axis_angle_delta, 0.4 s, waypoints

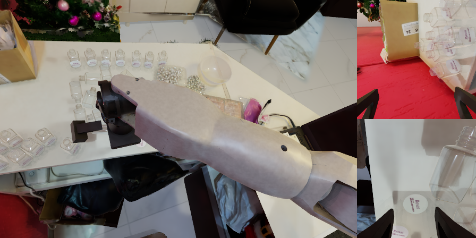R 509 -82 23, 2 0 -100, 100 5 1, 47. L 444 239 114, 93 0 -37, -37 -1 -93, 89. Camera 330 -54 551, 34 -33 -88, -25 -94 25

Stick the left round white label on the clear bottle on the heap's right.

right position: -0.1 0.2 -1.0; rotation: 0.23 0.97 0.09 0.6; gripper: 4.8
